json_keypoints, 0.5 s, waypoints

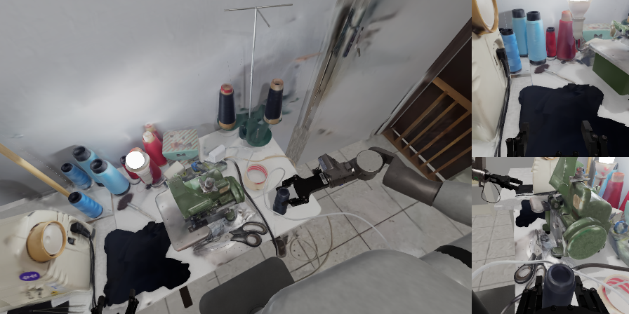R 308 -188 141, 19 92 -34, 98 -20 0, 41. L 265 341 107, 93 -25 -26, -26 -97 0, 70. Camera 123 65 815, 47 -23 -85, -44 -90 0
{"right": {"points": [285.1, -298.6, 182.2, 277.7, -182.0, 141.4, 337.5, -194.2, 141.2]}, "left": {"points": [153.2, 370.6, 138.3, 253.6, 297.1, 107.6, 276.8, 384.3, 107.4]}}

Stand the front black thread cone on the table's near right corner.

{"right": {"points": [285.1, -298.9, 158.1, 286.4, -184.0, 117.5, 328.2, -192.4, 117.4]}}
